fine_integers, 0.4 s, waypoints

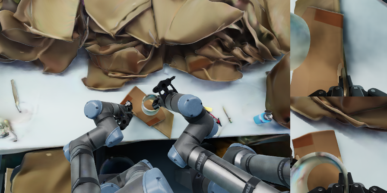R 422 -3 150, 38 26 -89, 56 -83 0, 9. L 379 138 37, 12 -45 -88, -69 60 -40, 9. Camera 140 108 1096, 29 -5 -95, -6 -100 3
42162,-316,14972,-27983,-8529,-6780,916,37878,13769,3731,11704,-27480,7360,911

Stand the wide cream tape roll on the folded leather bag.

41173,1631,15012,-27482,-9505,-6763,24,37869,13752,3734,11701,-27477,7364,24
